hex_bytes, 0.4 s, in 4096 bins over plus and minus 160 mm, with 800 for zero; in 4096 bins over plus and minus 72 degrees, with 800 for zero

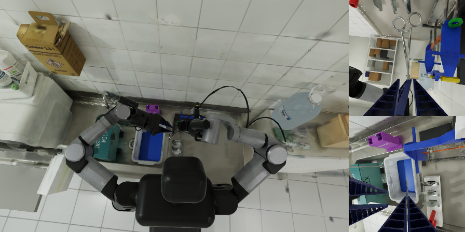R 44 913 284, -39 86 33, 87 46 -17, 4. L -15 921 285, 83 54 -17, 12 13 98, 25. Camera 1326, 1 93 37, 100 -1 0

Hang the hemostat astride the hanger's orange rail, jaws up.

91EABF720749877780FFF8048048018028007FFC0C
